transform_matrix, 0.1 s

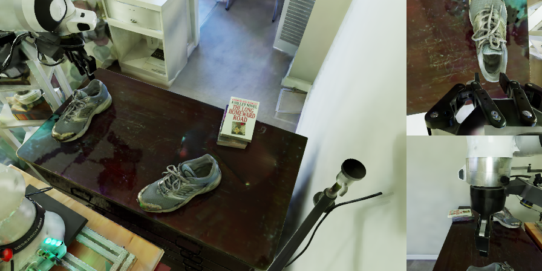R 457 180 178, 0 -3 -100, 15 99 -3, 42. Camera 26 -483 806, 51 27 -82, 47 -88 0
matrix: -0.989 0.149 -0.002 0.457 0.149 0.988 -0.031 0.180 -0.002 -0.031 -1.000 0.178; gripper: 0.042

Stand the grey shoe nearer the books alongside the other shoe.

matrix: -0.978 0.209 -0.009 0.435 0.209 0.977 -0.043 0.093 0.000 -0.044 -0.999 0.173
